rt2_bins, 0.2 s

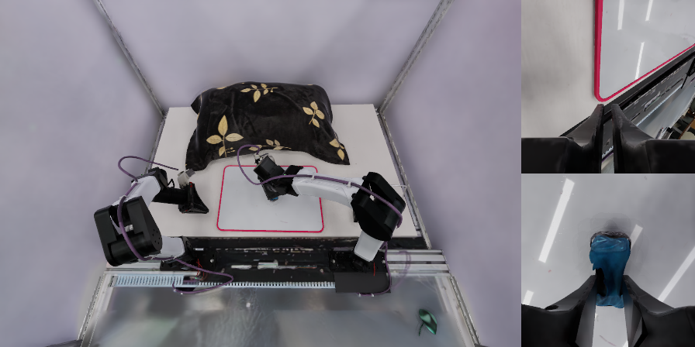R 253 1 54, 44 23 -87, 45 -89 -1, 24. L 178 255 65, 16 -68 -71, 7 -71 70, 5. Camera -111 13 855, 49 3 -87, 1 -100 -3

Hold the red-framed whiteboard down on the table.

0 128 128 121 128 128 128 255 133 141 137 127 130 127 139
